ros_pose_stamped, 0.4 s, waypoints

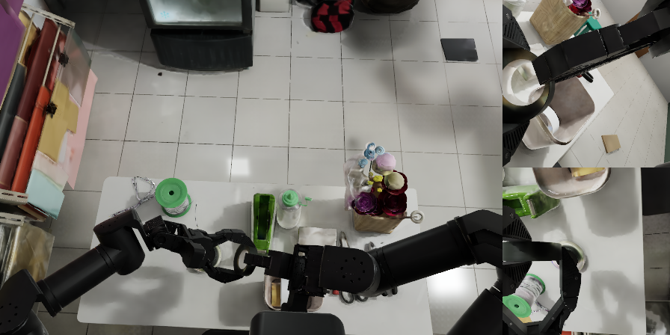R 280 69 237, 25 49 -83, 6 85 52, 24. L 289 85 197, -6 -85 -52, -81 34 -47, 81. Camera 70 51 1262, 41 3 -91, 3 -100 -2
right_pose: {position: {x: 0.2805, y: 0.0686, z: 0.2366}, orientation: {x: 0.063, y: 0.955, z: 0.266, w: 0.111}}
right_gripper: {position: 0.0239}
left_pose: {position: {x: 0.2891, y: 0.0854, z: 0.1970}, orientation: {x: 0.388, y: -0.782, z: 0.421, w: 0.247}}
left_gripper: {position: 0.0808}

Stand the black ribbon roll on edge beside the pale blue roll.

right_pose: {position: {x: 0.2805, y: 0.0686, z: 0.2346}, orientation: {x: 0.060, y: 0.957, z: 0.263, w: 0.106}}
right_gripper: {position: 0.0099}
left_pose: {position: {x: 0.2887, y: 0.0974, z: 0.2050}, orientation: {x: 0.386, y: -0.782, z: 0.424, w: 0.245}}
left_gripper: {position: 0.0996}
